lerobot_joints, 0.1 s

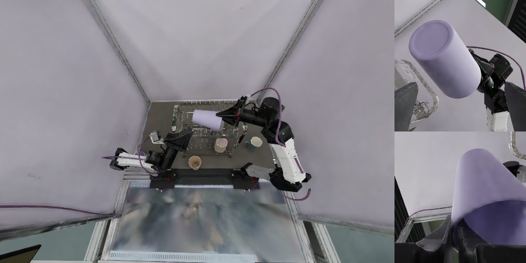R joints 33 64 101 -42 -33 95, 158 -65 542, 39 92 -7, -17 0 -99, 5. L joints -96 48 42 63 -49 -15, 103 67 494, 72 -43 54, -64 -12 76, 92. Camera -165 14 960, 50 3 -87, 1 -100 -3
{"right_j1.pos": 33.3, "right_j2.pos": 64.0, "right_j3.pos": 101.3, "right_j4.pos": -42.2, "right_j5.pos": -33.3, "right_j6.pos": 94.5, "right_grip.pos": 6, "left_j1.pos": -95.9, "left_j2.pos": 47.7, "left_j3.pos": 42.0, "left_j4.pos": 62.7, "left_j5.pos": -49.0, "left_j6.pos": -14.7, "left_grip.pos": 100}

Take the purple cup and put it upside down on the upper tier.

{"right_j1.pos": 43.5, "right_j2.pos": 61.9, "right_j3.pos": 93.9, "right_j4.pos": -28.3, "right_j5.pos": -29.2, "right_j6.pos": 103.6, "right_grip.pos": 0, "left_j1.pos": -96.2, "left_j2.pos": 47.9, "left_j3.pos": 38.6, "left_j4.pos": 70.0, "left_j5.pos": -45.2, "left_j6.pos": -13.2, "left_grip.pos": 100}
